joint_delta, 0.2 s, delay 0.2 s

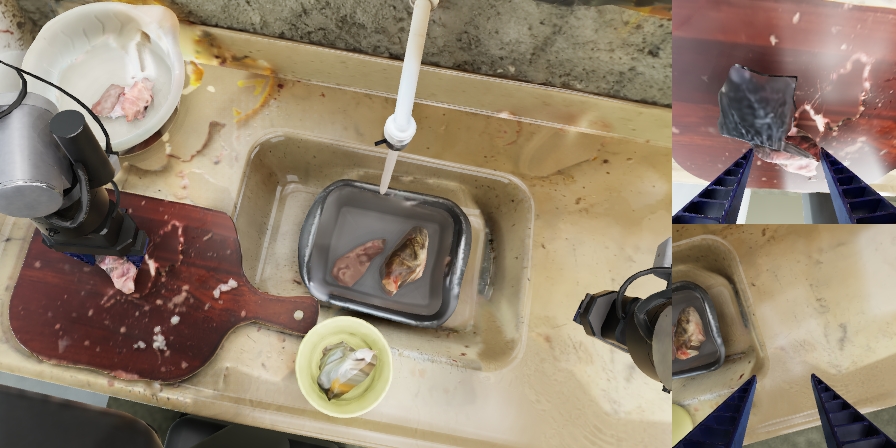R joints -60 -119 57 -101 -110 69 -71, 316 -504 280, 24 -7 -97, -25 -97 1, 57. L joints -86 68 -76 -111 103 84 19, 285 170 172, -18 -1 -98, 13 -99 -1, 68. Camera 198 -178 962, 26 4 -97, 20 -98 1

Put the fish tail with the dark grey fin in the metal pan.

R500500500500500500500501 L471484514516523523486460
